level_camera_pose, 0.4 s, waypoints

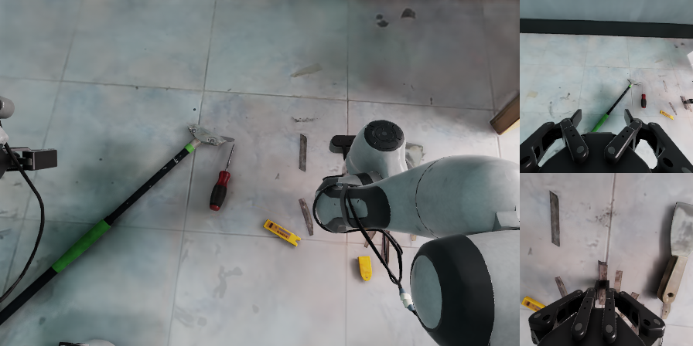R 213 1065 345, 0 100 0, 100 0 -1, 17. L -386 700 305, 5 88 47, 100 -3 -5, 89. Camera 1090, 0 93 36, 100 0 0
R553766336500600500600500499017 L403675326505588547600497495089

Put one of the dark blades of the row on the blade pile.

R553767337500600500600500498017
